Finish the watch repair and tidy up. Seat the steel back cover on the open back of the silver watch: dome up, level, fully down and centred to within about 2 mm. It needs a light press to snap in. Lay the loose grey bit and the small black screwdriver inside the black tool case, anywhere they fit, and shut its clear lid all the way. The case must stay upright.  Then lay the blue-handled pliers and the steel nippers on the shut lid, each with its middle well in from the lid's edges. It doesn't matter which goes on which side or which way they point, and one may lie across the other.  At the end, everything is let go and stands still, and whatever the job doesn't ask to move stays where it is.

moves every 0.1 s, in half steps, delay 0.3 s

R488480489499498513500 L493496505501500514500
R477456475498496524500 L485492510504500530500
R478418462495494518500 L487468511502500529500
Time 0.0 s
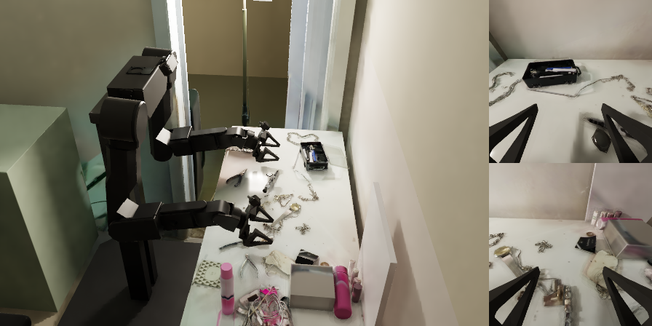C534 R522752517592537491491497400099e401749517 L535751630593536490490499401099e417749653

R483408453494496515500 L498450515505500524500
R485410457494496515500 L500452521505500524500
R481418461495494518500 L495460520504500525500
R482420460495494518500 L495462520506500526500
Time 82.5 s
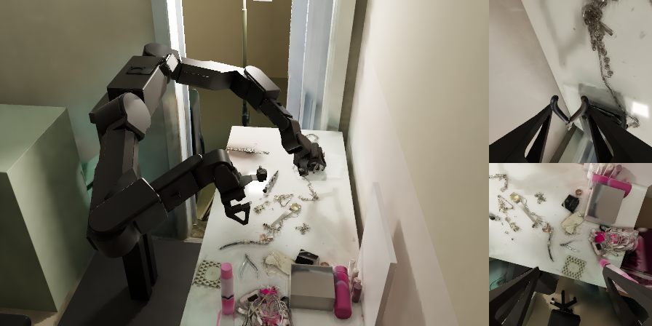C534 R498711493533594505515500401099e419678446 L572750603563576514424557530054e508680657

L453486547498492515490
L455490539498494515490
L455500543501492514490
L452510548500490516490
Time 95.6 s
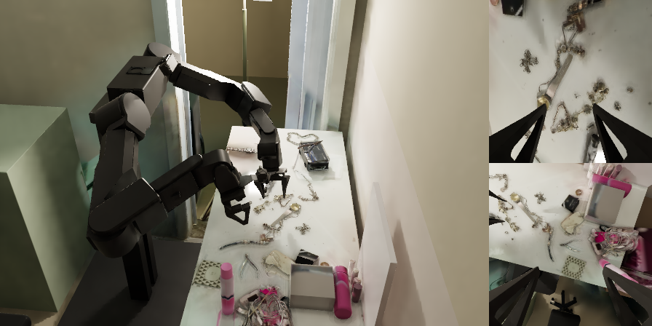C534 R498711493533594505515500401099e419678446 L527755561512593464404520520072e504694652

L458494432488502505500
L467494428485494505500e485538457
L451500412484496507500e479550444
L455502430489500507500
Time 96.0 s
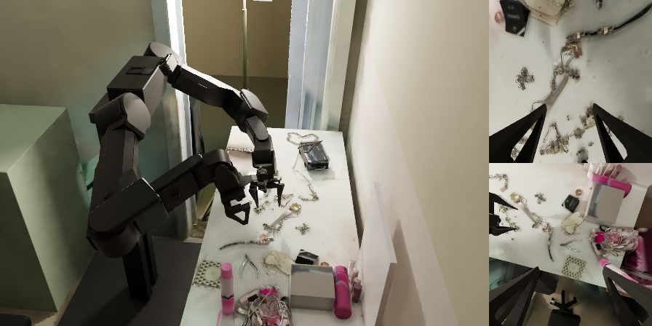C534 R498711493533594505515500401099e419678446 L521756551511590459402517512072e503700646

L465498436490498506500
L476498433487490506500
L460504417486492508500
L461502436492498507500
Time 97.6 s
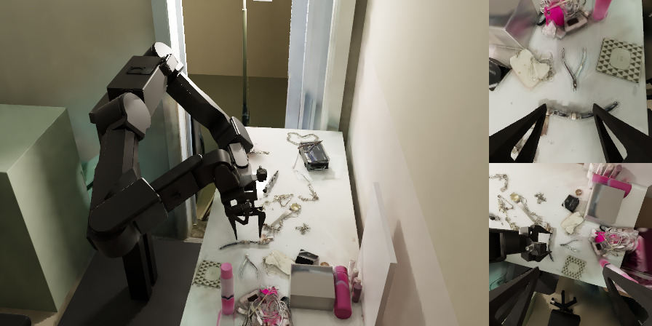C534 R498711493533594505515500401099e419678446 L503759514508579439400503491072e492717621

L485498470496498502500
L481496468496500502500
L485494473
L489494480e503492483
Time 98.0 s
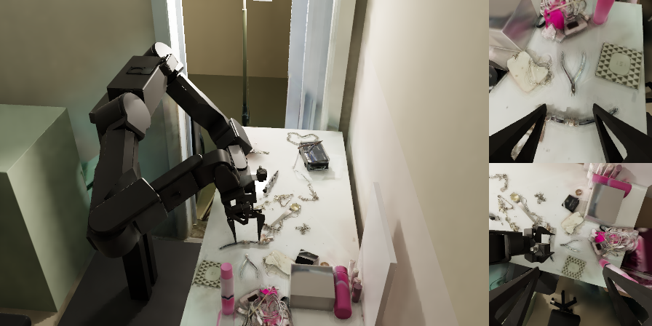C534 R498711493533594505515500401099e419678446 L502759511508578437401501489072e491718619

L493494484e504492489
L494496487
L498492487
L498492487
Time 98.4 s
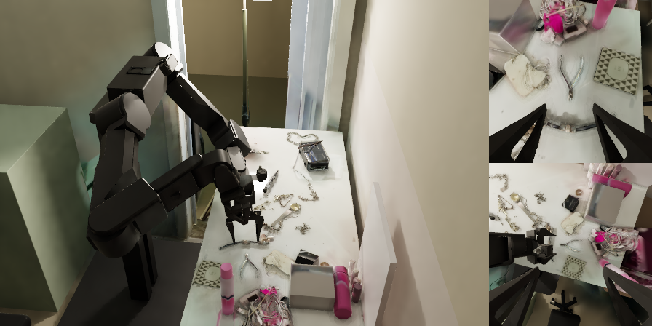C534 R498711493533594505515500401099e419678446 L501759509507577436401499488072e490718617

L496490486
L497492489
L500494496
hold
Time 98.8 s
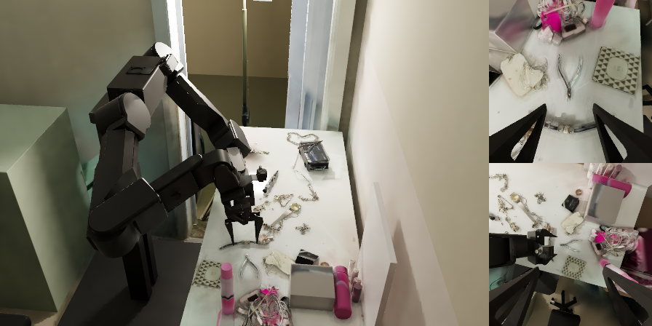C534 R498711493533594505515500401099e419678446 L501760509507577437401499488072e490718617

hold
hold
L503510490500500500461
L506520481500498500461
L507526476500498500476
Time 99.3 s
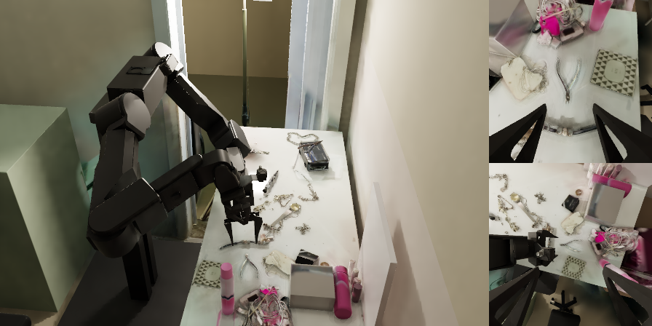C534 R498711493533594505515500401099e419678446 L500759508507577436401500489072e490717616

L504524477
L504520489
L504520493502498501500
L504516493
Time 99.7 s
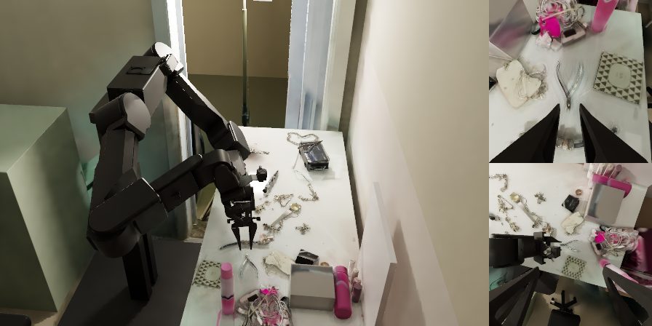C534 R498711493533594505515500401099e419678446 L501762504507576435401499488031e490717612

L500516493
L498514496
L497516498e503494495
L496516500e503494495
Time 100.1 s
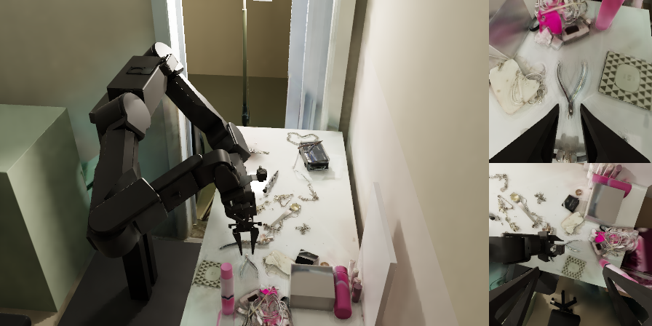C534 R498711493533594505515500401099e419678446 L502765502508576436401499487032e489716610

L499512502
Re500500500 L502504501e506490497
L500508500
L501510503
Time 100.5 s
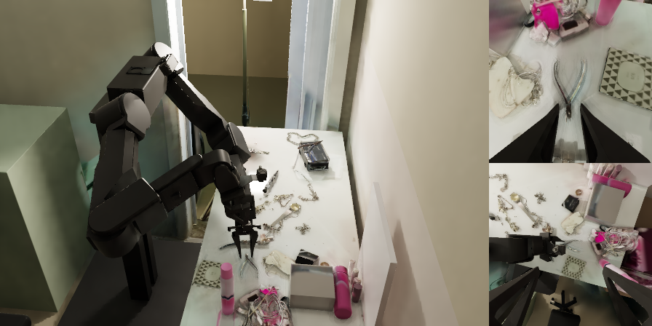C534 R498711493533594505515500401099e419678446 L502767502507576436401499488032e489716609

L501510503
L500510504
L500510504
L500510504
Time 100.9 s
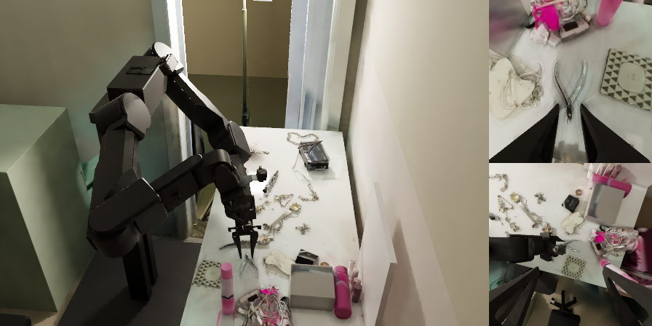C534 R498711493533594505515500401099e419678446 L502767501507576435401499488032e490714608

L500510504
L500510504
L500510504
L500510504
L500510504
L501508503
L501508503
L501506503
L501506503
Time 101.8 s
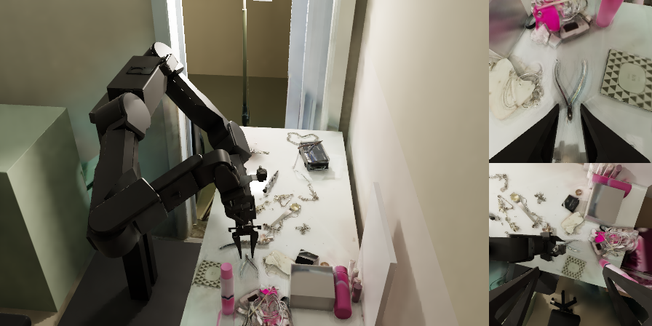C534 R498711493533594505515500401099e419678446 L502767501507575435401499488032e490714608

L501506503
L501506503
L501506503
L501506503
L501506503
L501506503503498499468
L501506503503498499468
L492506502502500501483
L495506501500500500493
L494506503500500500493
L494506503502500501493
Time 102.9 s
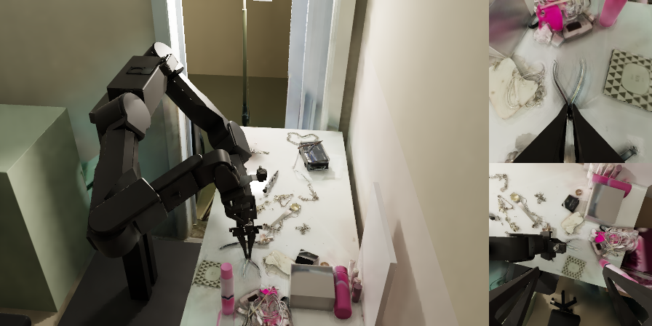C534 R498711493533594505515500401099e419678446 L503767501509576435401500487008e490714608

L494486503
L494466503
L497446501
L505432503493502500493
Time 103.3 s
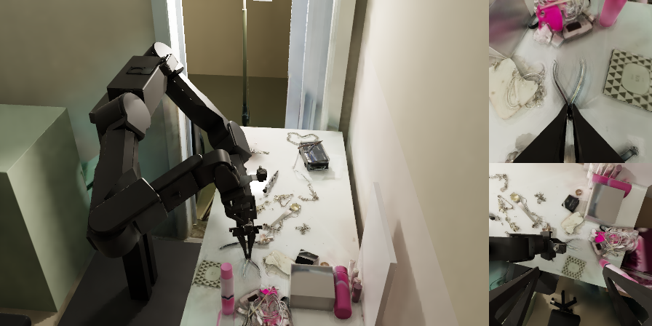C534 R498711493533594505515500401099e419678446 L503767501509576436401500487008e490714608

L525436528496490502493
L549442556502476504493
L545450551499480502493
L538456547497484501493
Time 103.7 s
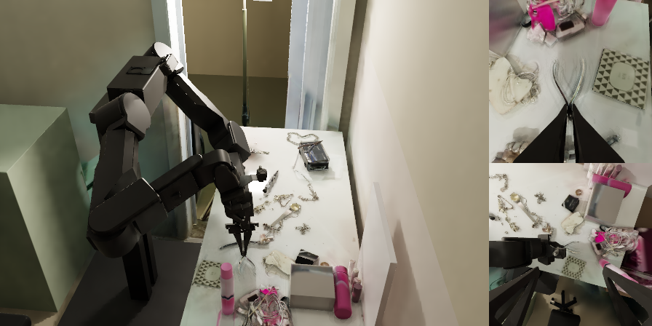C534 R498711493533594505515500401099e419678446 L500764503507579440401498486008e491714609

L535458552501480503493
L538462559500478504493
L539466564501478503493
L538468566501476503493
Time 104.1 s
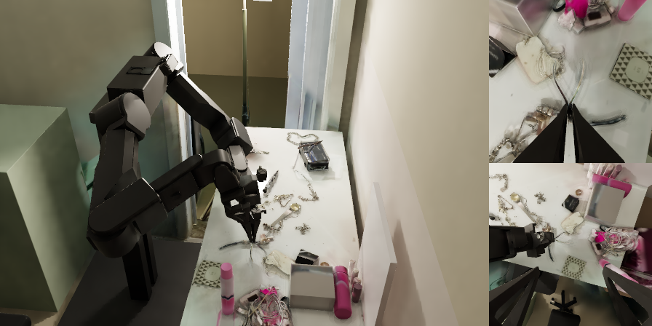C534 R498711493533594505515500401099e419678446 L508760514513583447405496470008e492715617

L534466561499478502493
L534470561499478502493
L535472564500476500493
L537474565502476501493
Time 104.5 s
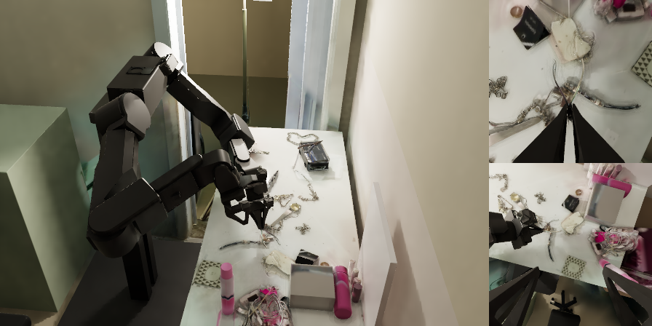C534 R498711493533594505515500401099e419678446 L515758527519587454411495454008e494715626

L535472564500476500493
L538472566499474497493
L535472564499476497493
L534474565499476497493
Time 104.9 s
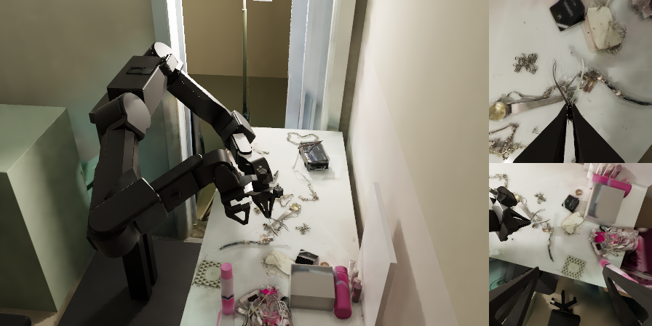C534 R498711493533594505515500401099e419678446 L521757540524590463421496439008e494716633

L536474566499474497493
L536474566499476497493
L537474565499476495493
L539472568500474493493e509478544
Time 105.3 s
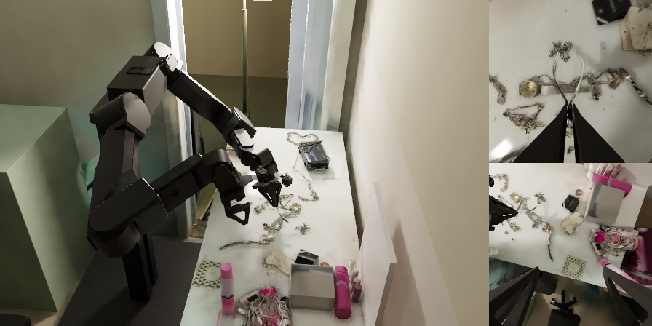C534 R498711493533594505515500401099e419678446 L528755553530591472434498425008e494716640

L536474566499476495493e512474544
L539470568500478493493
L547460566497476489493
L545458563498476487493
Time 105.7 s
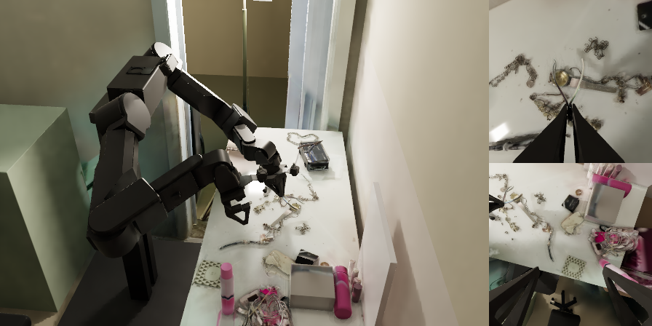C534 R498711493533594505515500401099e419678446 L534755566535592480450500413008e494715647

L546460565498474487493e513468537
L547460566498474487493e513466537
L549456567501478487493
L546460565498478487493
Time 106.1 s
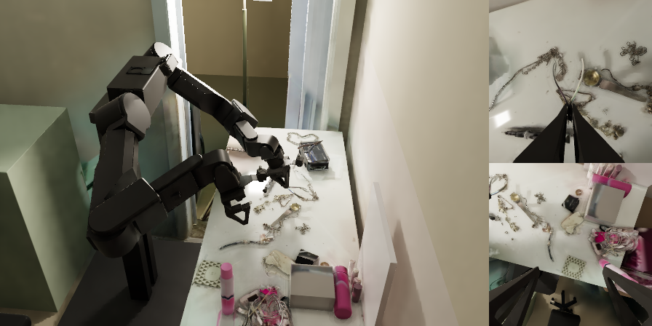C534 R498711493533594505515500401099e419678446 L540755580540591489467503406008e494713653

L546464568496474486493
L549464572497474485493
L548468573497474485493e502476536
L547472575496472486493e501478535
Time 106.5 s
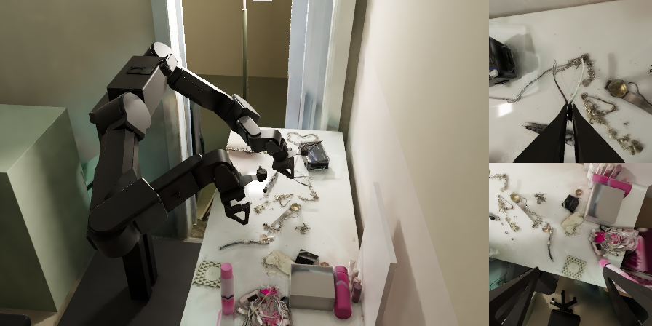C534 R498711493533594505515500401099e419678446 L545753590544590497481506402008e494710658

L549468576499474486493
L553468576498474483493
L550470577497474485493
L543478578498474487493
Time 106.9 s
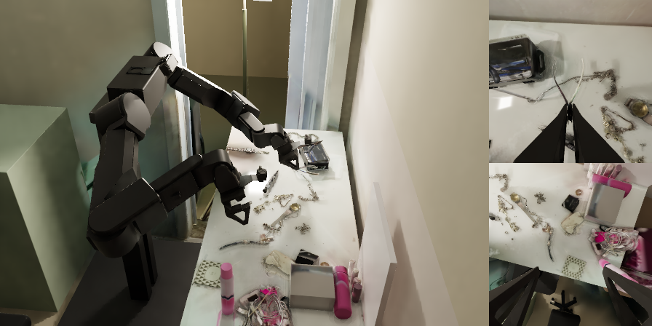C534 R498711493533594505515500401099e419678446 L552751604551586505501505400008e494708663

L529486558499482490494
L522490547498484492493
L520490546498484492493
L522488547498486492493
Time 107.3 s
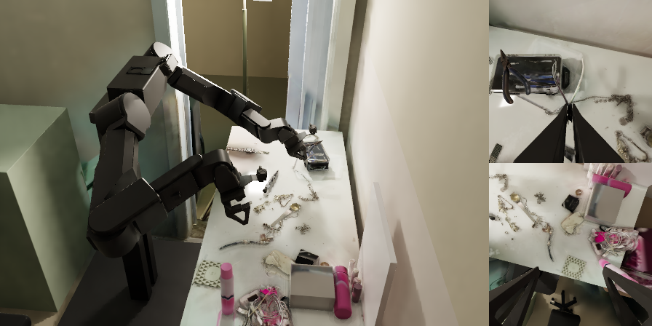C534 R498711493533594505515500401099e419678446 L560748614557582512515504401008e493708666

L519486543498488492493
L517488539499488495493
L515488534499490495493
L514488531499492495493e491508508
